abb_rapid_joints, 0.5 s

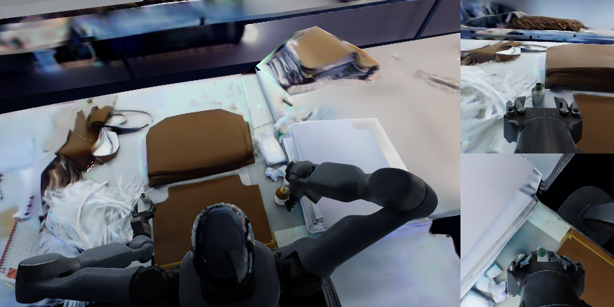R joints -78 -49 30 127 -69 46 9, 303 -297 163, 0 0 -100, -64 77 0, 21. L joints 148 9 -63 -122 -81 -30 -49, 450 384 66, 88 15 -46, 17 -98 0, 67. Camera -139 -14 1284, 56 -4 -83, -10 -99 -3
T_ROB_R: MoveAbsJ [-78.5,-49.1,30.3,126.9,-69.4,45.7,8.6], vmax, fine, tool0;
T_ROB_R: g_MoveTo 21.4;
T_ROB_L: MoveAbsJ [147.6,8.6,-63.0,-122.4,-80.9,-30.4,-49.2], vmax, fine, tool0;
T_ROB_L: g_MoveTo 67.0;

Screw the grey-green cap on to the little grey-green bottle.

T_ROB_R: MoveAbsJ [-78.6,-49.2,30.3,126.9,-69.4,45.7,8.6], vmax, fine, tool0;
T_ROB_R: g_MoveTo 0.0;
T_ROB_L: MoveAbsJ [150.5,18.4,-65.5,-112.2,-90.1,-34.4,-44.8], vmax, fine, tool0;
T_ROB_L: g_MoveTo 66.3;
